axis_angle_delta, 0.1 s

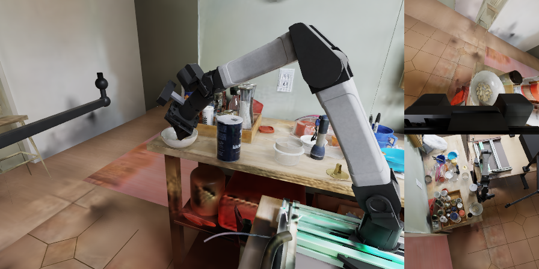R 544 112 79, 69 22 -69, 59 -71 37, 36. Camera -39 482 363, 73 -57 -38, -62 -79 0

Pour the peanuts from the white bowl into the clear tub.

position: -0.1 0.0 -0.3; rotation: -0.22 0.91 -0.34 0.8; gripper: 3.7
